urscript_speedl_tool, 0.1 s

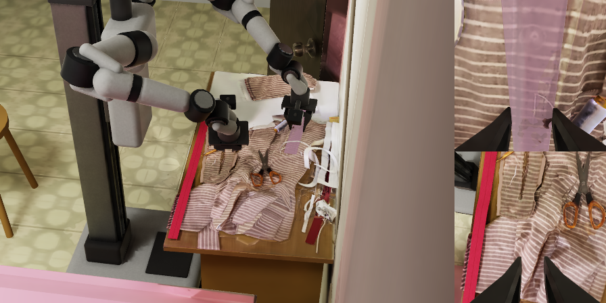R 3 1267 1527, -1 91 42, 100 0 2, 20. L 216 1425 1814, -2 99 -10, -98 1 22, 36. Base. Camera 1453, 0 64 77, 100 0 0

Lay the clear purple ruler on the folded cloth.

speedl(in_tool([0.000, 0.000, 0.000, 0.00, 0.00, 0.00]), a=5) # right
rq_move(198) # right
speedl(in_tool([-0.006, 0.041, 0.012, -0.14, -0.17, 0.01]), a=5) # left
rq_move(188) # left
set_base([0.000, 0.000, 0.00])
